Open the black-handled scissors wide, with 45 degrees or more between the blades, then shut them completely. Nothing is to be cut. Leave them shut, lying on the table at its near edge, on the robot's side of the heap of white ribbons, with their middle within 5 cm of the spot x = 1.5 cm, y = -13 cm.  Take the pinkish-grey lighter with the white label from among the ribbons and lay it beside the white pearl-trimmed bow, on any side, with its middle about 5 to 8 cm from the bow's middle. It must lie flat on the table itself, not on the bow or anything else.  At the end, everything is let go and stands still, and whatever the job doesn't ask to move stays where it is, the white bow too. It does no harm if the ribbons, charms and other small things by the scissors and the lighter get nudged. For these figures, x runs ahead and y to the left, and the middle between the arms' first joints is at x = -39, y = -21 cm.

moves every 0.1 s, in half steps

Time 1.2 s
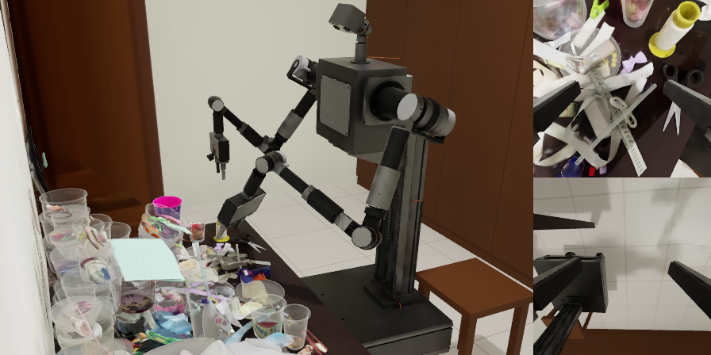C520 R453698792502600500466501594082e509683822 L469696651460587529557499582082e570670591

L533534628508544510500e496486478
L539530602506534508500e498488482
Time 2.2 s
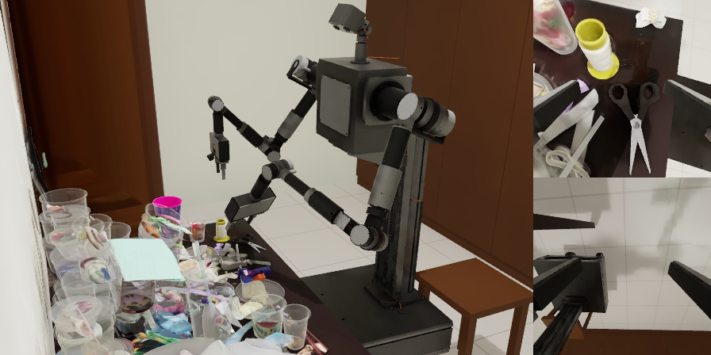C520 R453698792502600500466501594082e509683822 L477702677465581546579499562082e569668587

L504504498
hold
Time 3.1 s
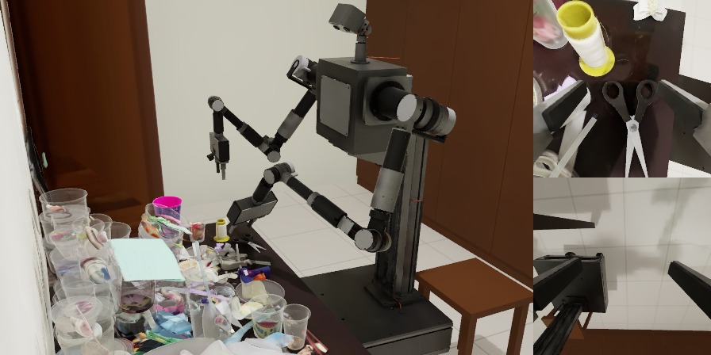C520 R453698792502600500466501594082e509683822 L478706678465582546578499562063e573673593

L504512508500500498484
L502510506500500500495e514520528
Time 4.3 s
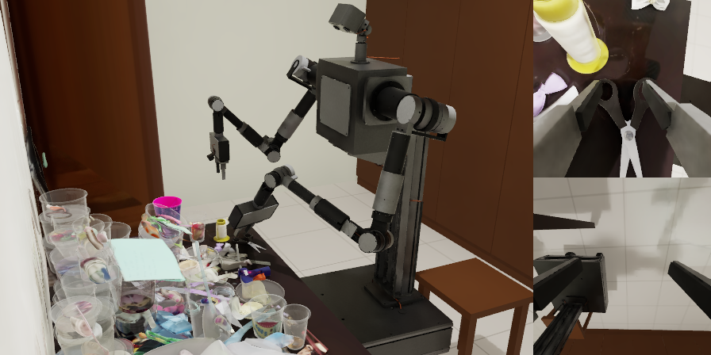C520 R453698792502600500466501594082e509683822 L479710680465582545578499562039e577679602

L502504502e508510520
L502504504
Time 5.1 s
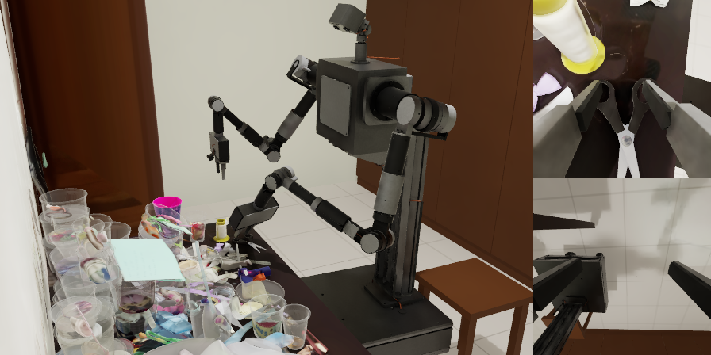C520 R453698792502600500466501594082e509683822 L479712681464582546578499562039e579681605

hold
hold
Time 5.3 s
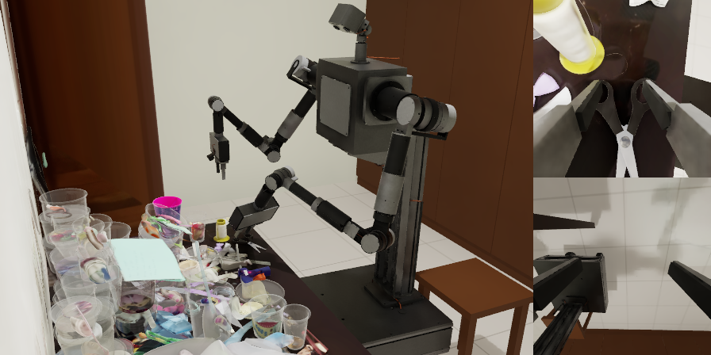C520 R453698792502600500466501594082e509683822 L480712681464582546578499562039e580682606

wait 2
L500502500
L500506500
L500506500
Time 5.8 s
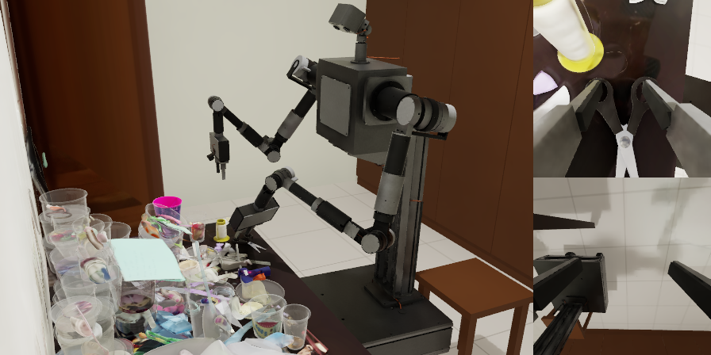C520 R453698792502600500466501594082e509683822 L480713681465582546578499562039e580682606

L500506500
L500504500
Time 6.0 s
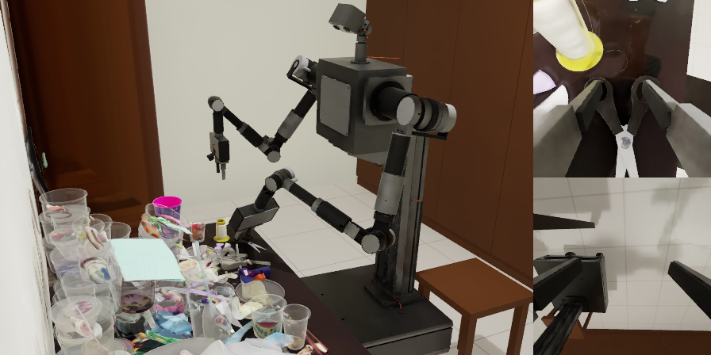C520 R453698792502600500466501594082e509683822 L480714681465582545578499562039e580682606

L500504500
L500506500
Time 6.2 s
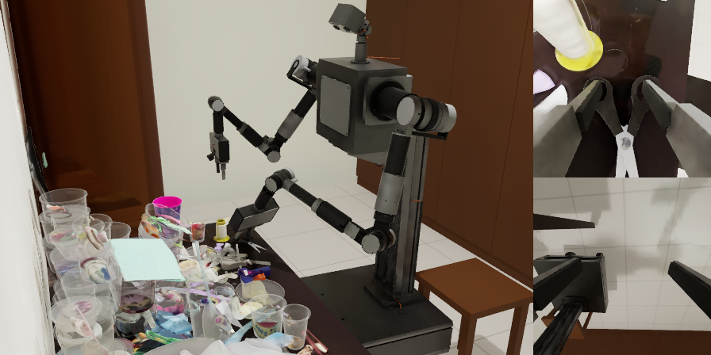C520 R453698792502600500466501594082e509683822 L480714681465582546578499562039e580682606

L500506500
L500504500
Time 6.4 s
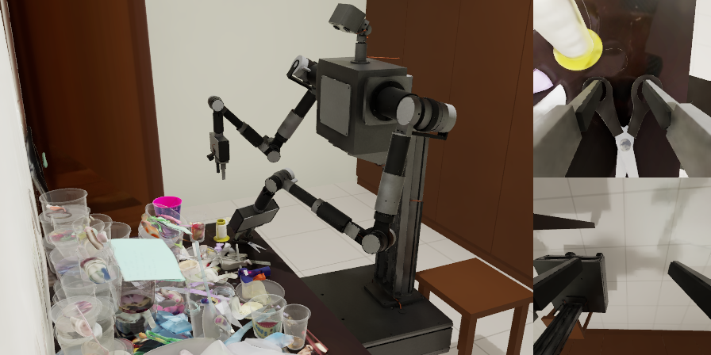C520 R453698792502600500466501594082e509683822 L480715681465582546578499562039e580682606

L500504500
L500504498e504506512
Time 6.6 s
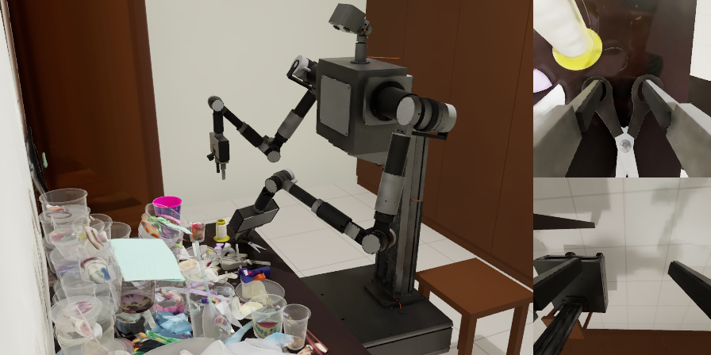C520 R453698792502600500466501594082e509683822 L480715681465582546578499562039e581682607

L500506498e506506512
L500506502
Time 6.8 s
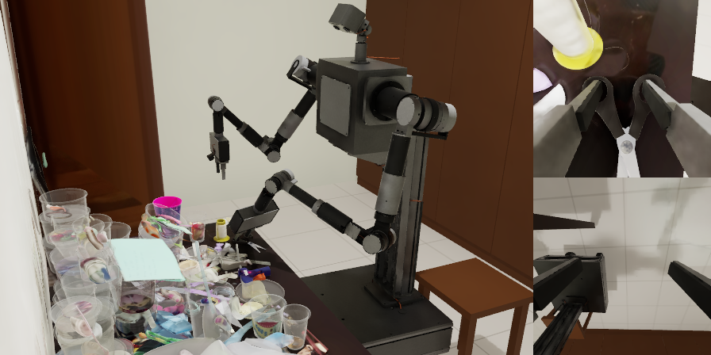C520 R453698792502600500466501594082e509683822 L480715681465582546578499562039e581683608

L502506500
hold
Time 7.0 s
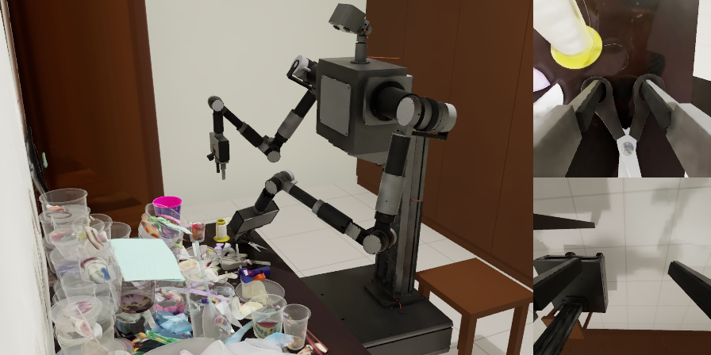C520 R453698792502600500466501594082e509683822 L480716681465582546578499562039e582683608

L500502500500500500532
L500502502500500500532
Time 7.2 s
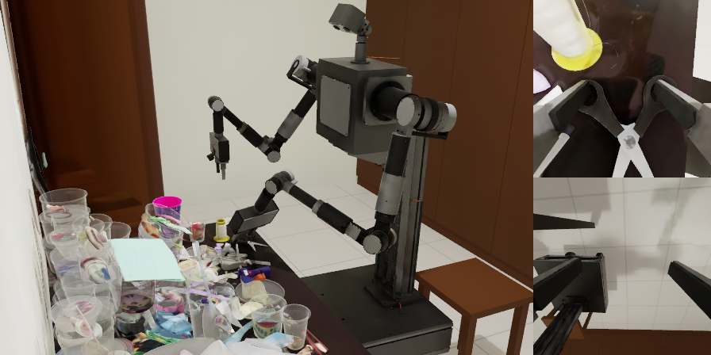C520 R453698792502600500466501594082e509683822 L479715681464581546578499562067e582683608

L500502500500500500508
hold
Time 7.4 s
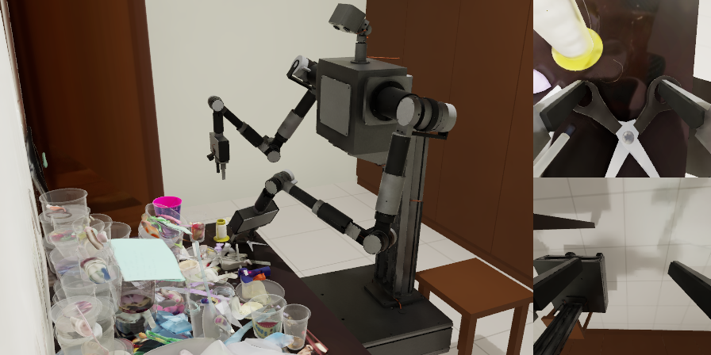C520 R453698792502600500466501594082e509683822 L479715681464581546578499562071e582683608

hold
hold
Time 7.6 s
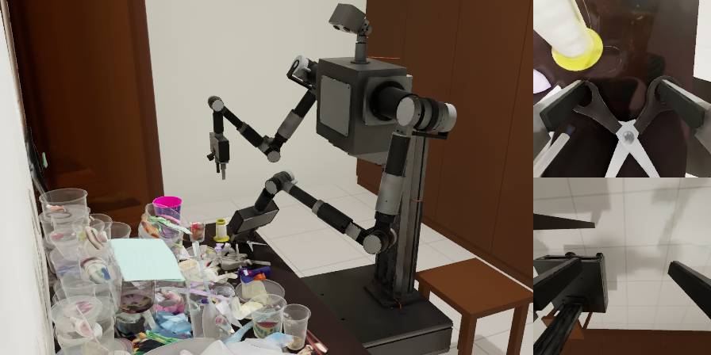C520 R453698792502600500466501594082e509683822 L479715681464581546578499562071e582683608

hold
hold
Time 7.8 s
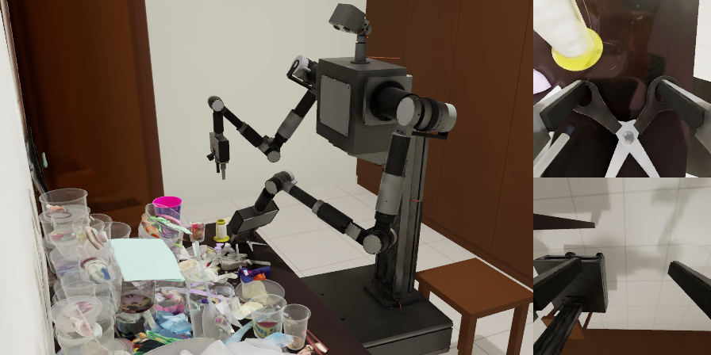C520 R453698792502600500466501594082e509683822 L479715681464581546578499562071e582683608

hold
hold
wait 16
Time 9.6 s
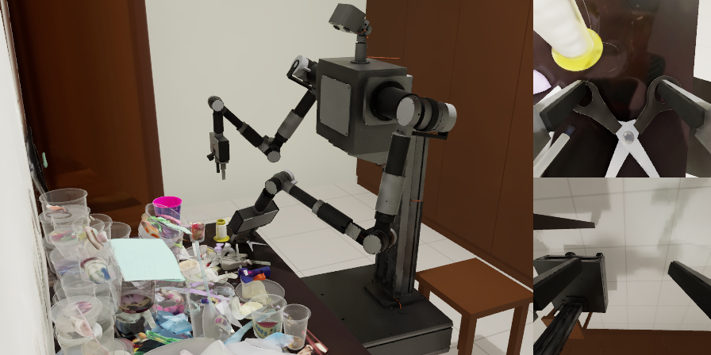C520 R453698792502600500466501594082e509683822 L479715681464581546578499562071e582683608

hold
hold
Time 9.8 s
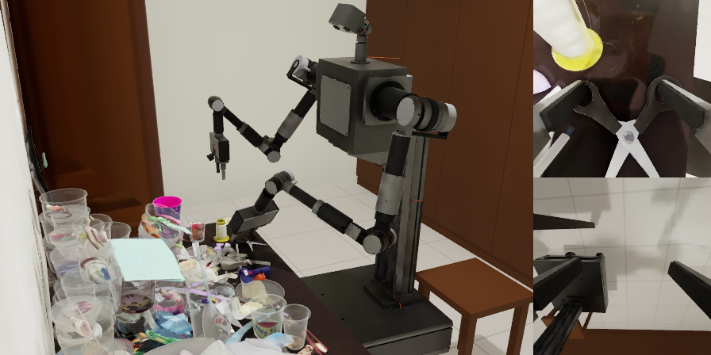C520 R453698792502600500466501594082e509683822 L479715681464581546578499562071e582683608

hold
hold
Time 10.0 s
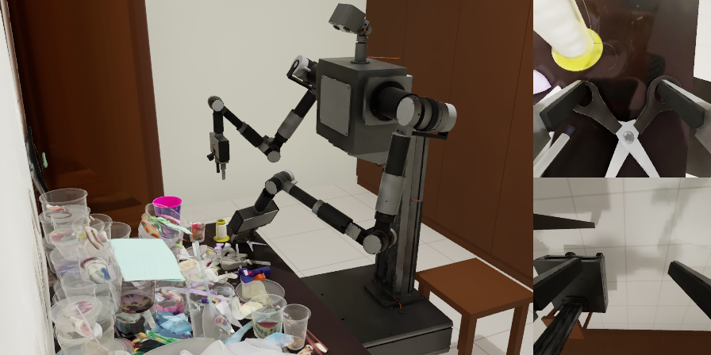C520 R453698792502600500466501594082e509683822 L479715681464581546578499562071e582683608

hold
hold
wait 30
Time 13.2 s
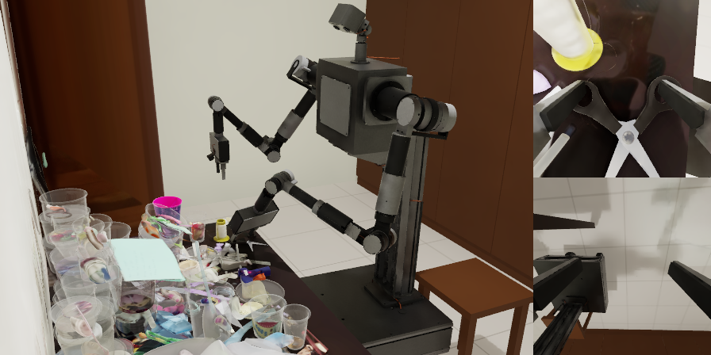C520 R453698792502600500466501594082e509683822 L479715681464581546578499562071e582683608

L502500500500500500484
L502500500500500500484
